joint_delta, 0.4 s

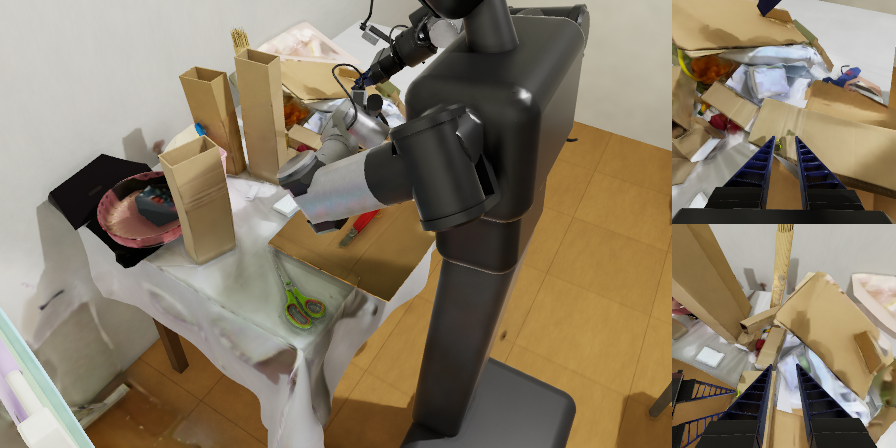R joints 3 -51 -16 -122 -60 58 -91, 435 -342 197, 77 25 -59, 28 -96 -4, 36. L joints -63 12 -70 -86 27 46 57, 363 -238 98, 36 -68 -64, -88 -47 0, 31. Camera -185 788 928, 37 -61 -70, -86 -52 0

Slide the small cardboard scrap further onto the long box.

R500500500500500500500499 L502520500459497520489501
